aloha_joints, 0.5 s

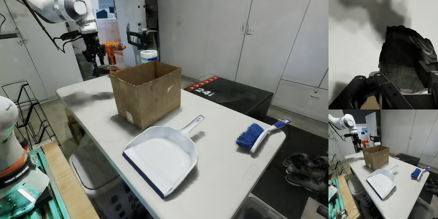R joints 35 -3 -3 -120 -3 121 98, 471 287 198, 6 1 -100, 90 42 6, 51. Camera 136 -591 460, 57 62 -54, 73 -69 -3
[0.618, -0.047, -0.060, -2.095, -0.044, 2.109, 1.705, 0.57]

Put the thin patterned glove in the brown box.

[0.598, -0.081, -0.076, -2.088, -0.038, 2.070, 1.550, 0.12]
